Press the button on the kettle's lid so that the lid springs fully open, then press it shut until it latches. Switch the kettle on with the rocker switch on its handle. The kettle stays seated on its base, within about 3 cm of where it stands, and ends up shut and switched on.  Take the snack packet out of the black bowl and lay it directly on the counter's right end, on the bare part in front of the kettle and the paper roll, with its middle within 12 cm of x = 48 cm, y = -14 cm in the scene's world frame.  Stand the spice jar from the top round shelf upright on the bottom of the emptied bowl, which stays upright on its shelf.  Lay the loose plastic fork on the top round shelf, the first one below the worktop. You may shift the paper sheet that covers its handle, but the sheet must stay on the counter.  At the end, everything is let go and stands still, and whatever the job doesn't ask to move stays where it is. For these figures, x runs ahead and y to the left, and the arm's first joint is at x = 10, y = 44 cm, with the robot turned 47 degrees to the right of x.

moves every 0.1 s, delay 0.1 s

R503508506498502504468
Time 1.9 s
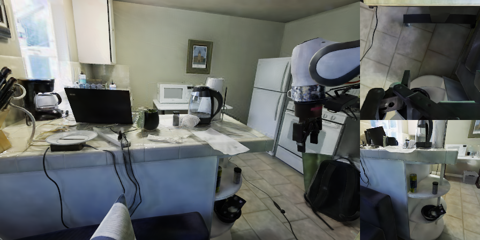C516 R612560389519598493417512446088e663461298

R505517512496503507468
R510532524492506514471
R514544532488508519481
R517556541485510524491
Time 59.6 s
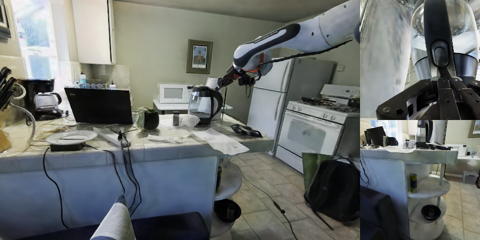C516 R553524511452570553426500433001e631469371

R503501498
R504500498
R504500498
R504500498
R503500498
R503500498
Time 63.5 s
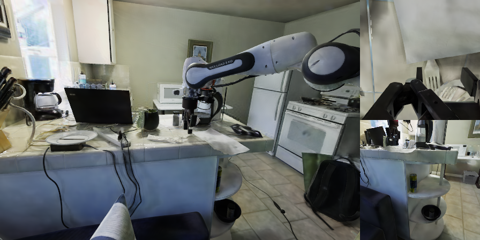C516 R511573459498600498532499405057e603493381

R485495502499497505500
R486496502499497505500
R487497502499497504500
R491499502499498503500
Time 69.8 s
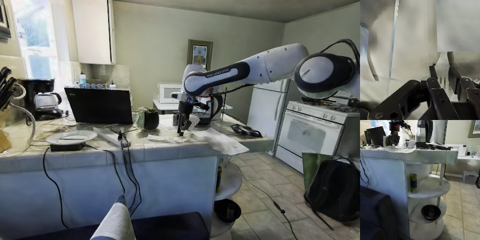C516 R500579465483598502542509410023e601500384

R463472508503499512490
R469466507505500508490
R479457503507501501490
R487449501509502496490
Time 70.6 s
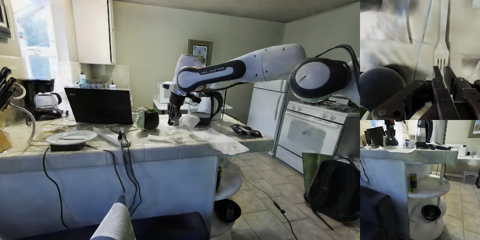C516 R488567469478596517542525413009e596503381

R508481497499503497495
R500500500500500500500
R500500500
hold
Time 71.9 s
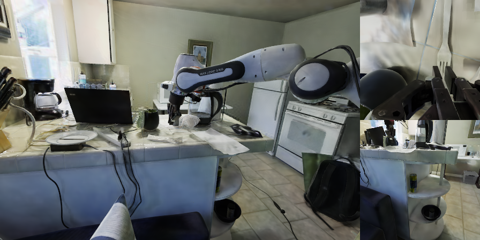C516 R489567471481596520542526413018e595503381

R526518508498499491508
R519521506498499493500
R511523504498499495500
R506523503498499497500
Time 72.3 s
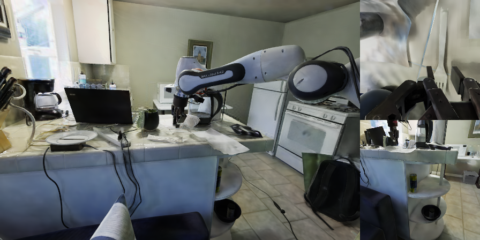C516 R496571474488597519544523413031e596504382

R503521503
R501519504
R500513504
R499507504
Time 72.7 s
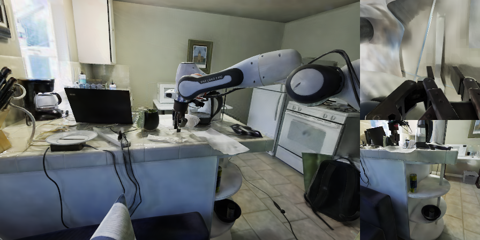C516 R498578474490598518545520413031e595506383

R498503504
R497501504
R497501504
R497501504
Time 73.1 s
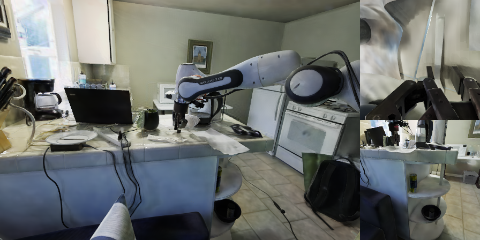C516 R498578474490598518545520413031e595507383

R498502503
R498502502
R499502501
hold
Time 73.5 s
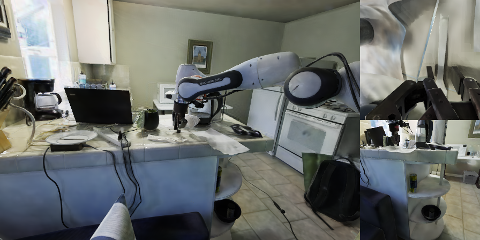C516 R497579475490598518545521413031e595508383

hold
R500499498
R500499497
R500499497
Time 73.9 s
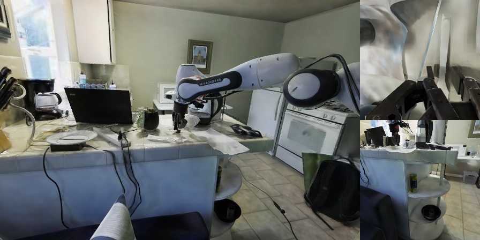C516 R497579475489598518545521413031e595509384

R500499497
R501499498
R501499498
R501499498
R501499498
R502504499500501498500
R502509499
R502508500
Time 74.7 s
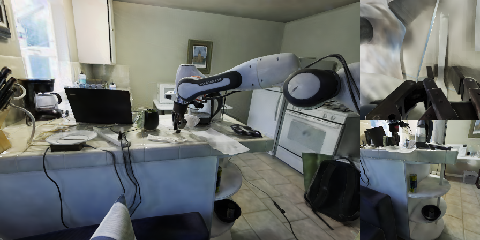C516 R497579475490598517546520413031e595509383

R501507501
R501505502
R501505502
R501505502
R501505502
R501505502
R501505502
R501505502
R501504502
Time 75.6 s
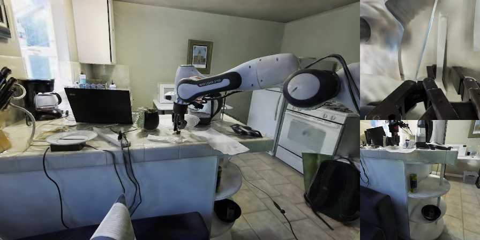C516 R497580474491598517546520413031e594509383

R501504501
R501504501
R501505501
R501507501
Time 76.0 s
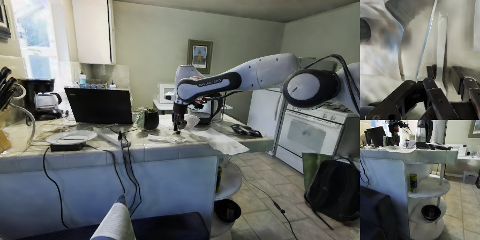C516 R497580474491598518545520413031e594509383

R501509501
R501509501
R501509501
R501509501
R501509501
R501509501
R501509501
R501509501
R501509501
R501509501
R501509501
R501509501
R501509501
R501509501
R501506501501500500470
R501502501501500500470
R500500500500500500473
R500500500500500500483
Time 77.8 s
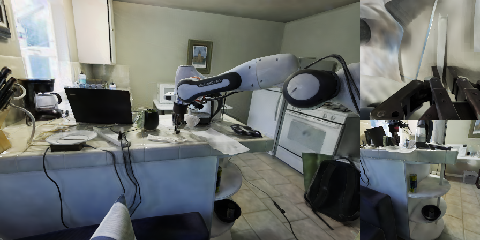C516 R497580475491598518545520413014e594509383

R499499500500500500490
R499499500500500500490
R499494500500500500490
R499490500
R499486500
R499482499
R499482499
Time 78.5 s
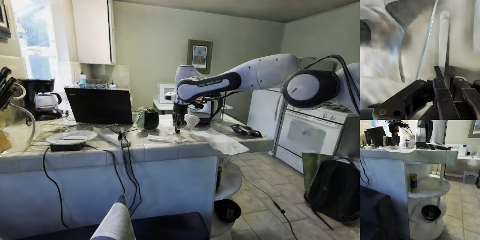C516 R498580475492598518545520413010e594509383

R499485499
R499488498
R499489498
R499490498
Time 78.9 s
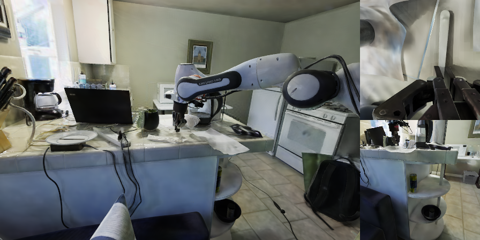C516 R498578475492598518545520413010e594509383

R499490498
R499491498
R500493498
R500496498
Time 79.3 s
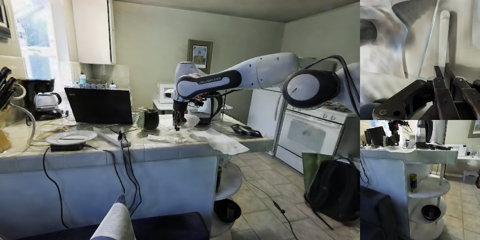C516 R497577475492598519545520413010e594509383

R501498498
R501499498
R501499498
hold
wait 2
